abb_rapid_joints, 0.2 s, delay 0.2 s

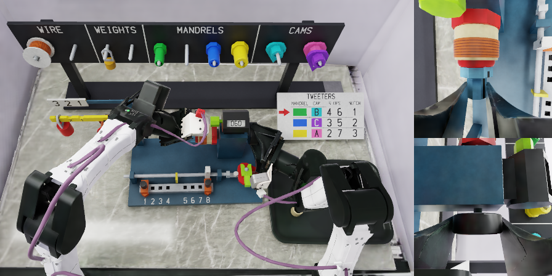R joints 4 116 31 84 -55 -90, 410 -156 125, 50 87 0, 0 0 100, 64. L joints -26 112 91 -34 32 59, 410 35 133, 19 -69 -70, -97 -1 -25, 26. Camera -24 5 951, 46 -3 -89, -2 -100 3
T_ROB_R: MoveAbsJ [4.3,115.8,31.2,84.2,-55.4,-89.9], vmax, fine, tool0;
T_ROB_R: g_MoveTo 64.1;
T_ROB_L: MoveAbsJ [-25.7,112.0,90.6,-34.4,32.2,58.8], vmax, fine, tool0;
T_ROB_L: g_MoveTo 26.1;

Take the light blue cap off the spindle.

T_ROB_R: MoveAbsJ [4.2,115.7,31.1,84.2,-56.1,-89.9], vmax, fine, tool0;
T_ROB_R: g_MoveTo 85.8;
T_ROB_L: MoveAbsJ [-23.4,109.3,86.8,-34.9,34.1,62.6], vmax, fine, tool0;
T_ROB_L: g_MoveTo 0.0;
